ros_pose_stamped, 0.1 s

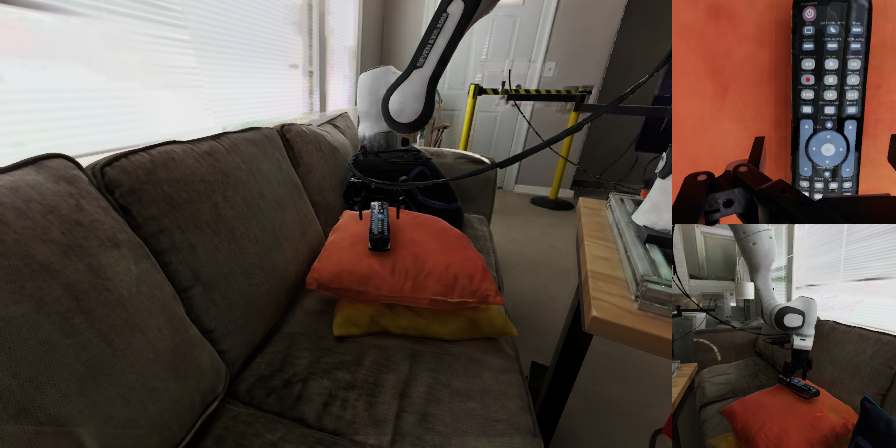R 549 89 227, -10 -2 -99, 89 45 -10, 84. Camera 215 787 537, 51 -77 -39, -83 -56 1
pose: {position: {x: 0.5485, y: 0.0893, z: 0.2274}, orientation: {x: -0.523, y: -0.851, z: 0.034, w: 0.038}}
gripper: {position: 0.0842}

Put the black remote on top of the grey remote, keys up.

pose: {position: {x: 0.5516, y: 0.0903, z: 0.2620}, orientation: {x: -0.527, y: -0.848, z: 0.033, w: 0.035}}
